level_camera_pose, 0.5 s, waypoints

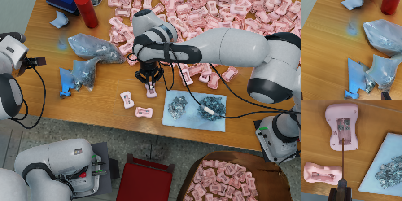R 3 1051 383, 9 87 -49, 99 -2 15, 13. L -438 791 373, -9 88 47, 99 2 16, 90. Camera 1179, 0 96 28, 100 0 0
R501763346509587451599498515013 L391698343491588547599502516090

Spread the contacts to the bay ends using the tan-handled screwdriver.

R500762347508587452599500517000
